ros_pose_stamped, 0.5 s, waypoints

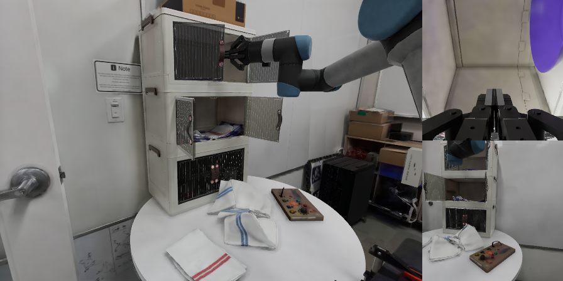R 807 -32 677, 92 39 0, 0 0 -100, 1. Camera 130 501 538, 80 -55 -23, -57 -82 1
pose: {position: {x: 0.8065, y: -0.0324, z: 0.6774}, orientation: {x: -0.590, y: 0.391, z: -0.390, w: 0.590}}
gripper: {position: 0.0011}

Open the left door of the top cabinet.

pose: {position: {x: 0.7754, y: -0.0128, z: 0.6791}, orientation: {x: -0.590, y: 0.390, z: -0.391, w: 0.589}}
gripper: {position: 0.0000}
